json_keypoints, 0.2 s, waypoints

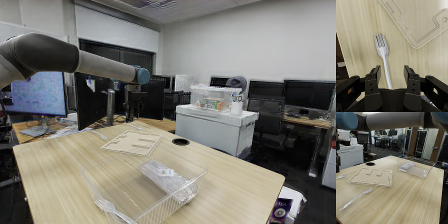R 823 156 80, -1 0 -100, -97 25 1, 42. Camera 141 -596 340, 79 57 -22, 59 -80 5
{"arm": {"points": [823.2, 155.7, 200.2, 852.4, 148.1, 80.1, 792.7, 163.8, 80.4]}}

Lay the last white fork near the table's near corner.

{"arm": {"points": [823.4, 153.3, 204.4, 853.1, 145.9, 84.4, 793.6, 161.7, 84.5]}}
